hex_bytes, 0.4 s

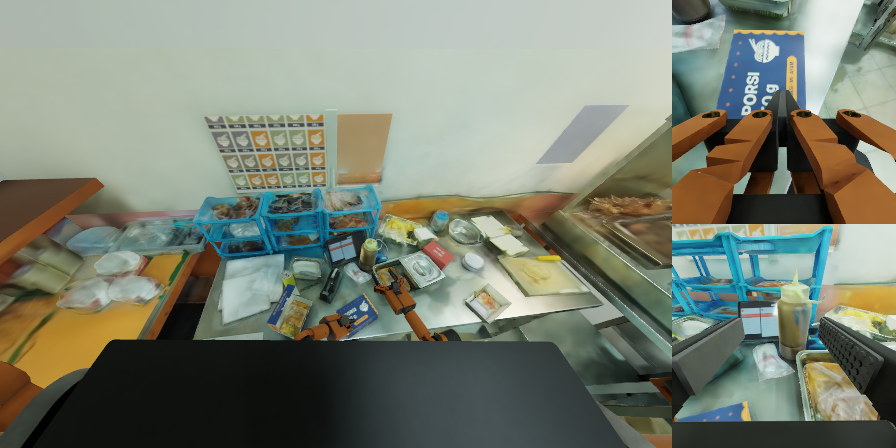R 205 761 422, -30 23 92, 95 2 31, 73. L 75 889 253, 53 77 35, 55 1 -84, 0. Base. Camera 961, 0 73 69, 100 -1 0

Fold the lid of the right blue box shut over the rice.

8EF8BCB376518378590117D381484A8088287DEFFF801800803
